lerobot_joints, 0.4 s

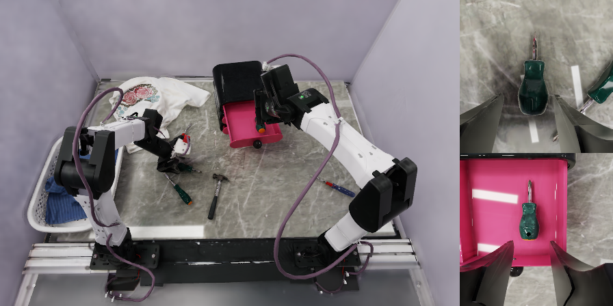R joints 29 94 88 -43 15 14, 380 -127 227, 68 11 -73, 16 -99 1, 46. L joints -9 110 66 -45 45 90, 312 163 33, -11 -70 -71, -99 16 -1, 61. Camera -123 9 860, 50 -2 -86, -2 -100 2
{"right_j1.pos": 29.0, "right_j2.pos": 93.8, "right_j3.pos": 87.7, "right_j4.pos": -42.7, "right_j5.pos": 14.7, "right_j6.pos": 14.2, "right_grip.pos": 55, "left_j1.pos": -9.3, "left_j2.pos": 109.8, "left_j3.pos": 65.7, "left_j4.pos": -45.3, "left_j5.pos": 44.8, "left_j6.pos": 89.7, "left_grip.pos": 73}

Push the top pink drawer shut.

{"right_j1.pos": 29.0, "right_j2.pos": 93.8, "right_j3.pos": 87.7, "right_j4.pos": -42.6, "right_j5.pos": 14.7, "right_j6.pos": 14.2, "right_grip.pos": 55, "left_j1.pos": -9.8, "left_j2.pos": 110.3, "left_j3.pos": 63.3, "left_j4.pos": -42.3, "left_j5.pos": 44.8, "left_j6.pos": 88.8, "left_grip.pos": 74}
